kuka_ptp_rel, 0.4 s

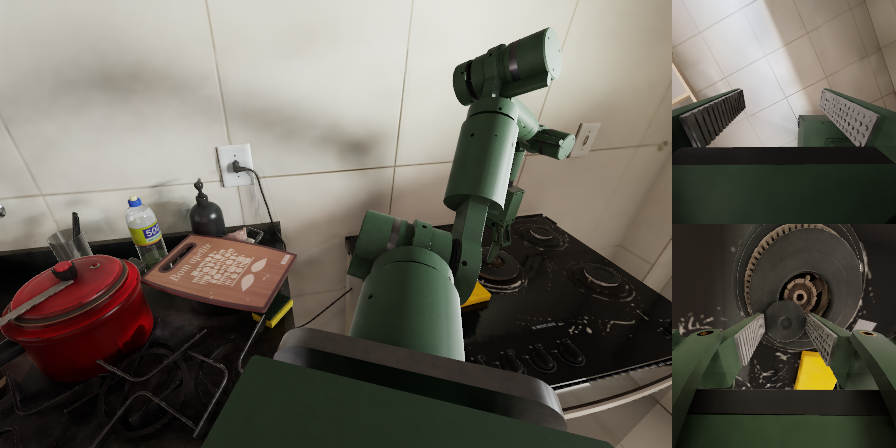R joints 100 42 -46 76 28 64 4, -159 -879 39, 1 0 -100, -65 76 0, 51. L joints -110 -92 106 -137 1 141 -15, 444 436 3, 28 0 -96, 1 -100 1, 85. Torso joints 172. Base. Head -76 31. Camera 66 -52 595, 21 -82 -53, -97 -25 1

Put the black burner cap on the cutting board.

R: PTP_REL {A1 -3.62, A2 6.61, A3 3.59, A4 -0.43, A5 -4.39, A6 5.90, A7 -5.91}
R: GRIP(44.8)
SET_base({forward 0.0, left 0.0, turn_left -0.05})
